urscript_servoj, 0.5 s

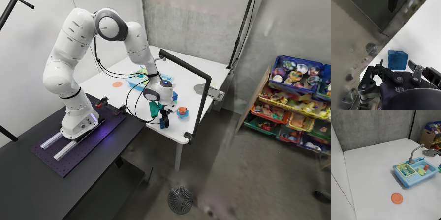R joints -36 43 -10 -128 30 167 -23, 310 -382 35, -2 2 -100, 76 65 0, 87. Camera -265 -733 848, 60 36 -71, 51 -86 -1
servoj([-0.6275, 0.7427, -0.1785, -2.2368, 0.5312, 2.9138, -0.4067])
rq_move(2)

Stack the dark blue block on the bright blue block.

servoj([-0.6470, 0.7265, -0.1418, -2.2874, 0.5656, 2.9849, -0.4081])
rq_move(0)
